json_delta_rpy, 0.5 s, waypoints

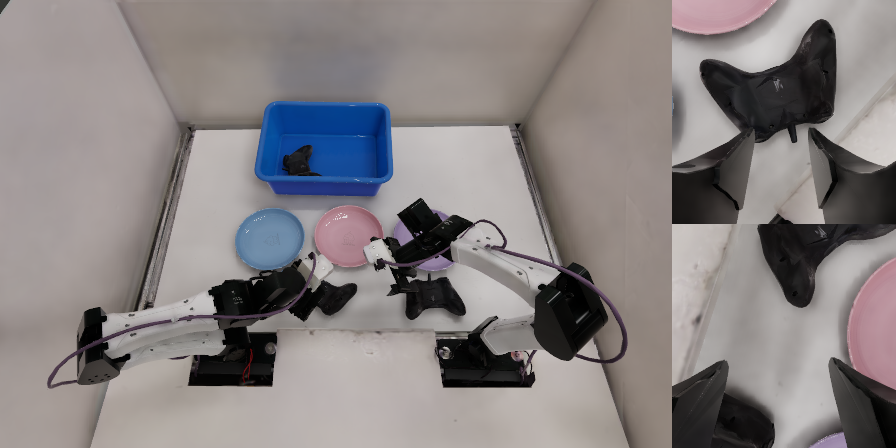R 155 -57 109, -25 71 -65, 93 36 3, 81. L 117 118 99, 52 -54 -66, -74 -68 -2, 47. Camera -175 39 967, 49 2 -87, 3 -100 -1

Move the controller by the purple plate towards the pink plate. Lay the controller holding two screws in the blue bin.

{"right": {"position": {"x": -1.4, "y": -136.0, "z": -19.2}, "rotation": {"roll": -23.8, "pitch": -8.2, "yaw": -19.4}, "grip": 0.92}, "left": {"position": {"x": -5.9, "y": -10.5, "z": 14.8}, "rotation": {"roll": 4.7, "pitch": 3.9, "yaw": -45.3}, "grip": 0.95}}
